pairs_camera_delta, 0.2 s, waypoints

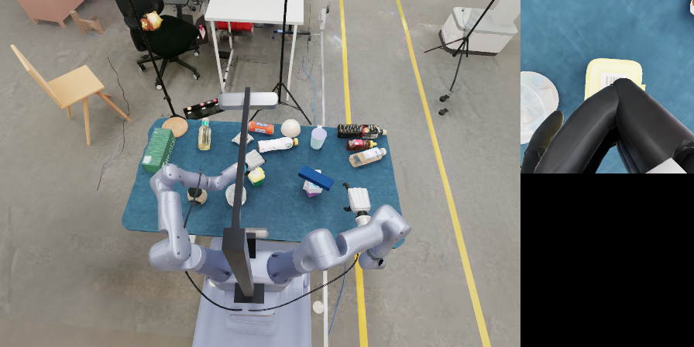R 379 107 1210, -41 5 91, -7 -100 2, 93, tips -24 76 135, -35 156 140, -32 79 89, -45 82 71, -59 81 57. L -30 -21 1333, -2 42 91, 79 -56 27, 93, tips -1 76 138, 12 156 144, 18 81 91, 33 83 75, 50 82 65. Camera 1274, 0 -50 -87

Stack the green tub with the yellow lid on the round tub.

R: position x=+0 y=+0 z=+0 rotation rx=+0.0 ry=+0.1 rz=+0.0 grip=+6 thumb thumb_x=+0 thumb_y=+1 thumb_z=+0 index index_x=+0 index_y=-1 index_z=+0 | L: position x=+7 y=+12 z=+41 rotation rx=+3.5 ry=-1.6 rz=+7.2 grip=+5 thumb thumb_x=+0 thumb_y=+1 thumb_z=-1 index index_x=+0 index_y=-1 index_z=+0
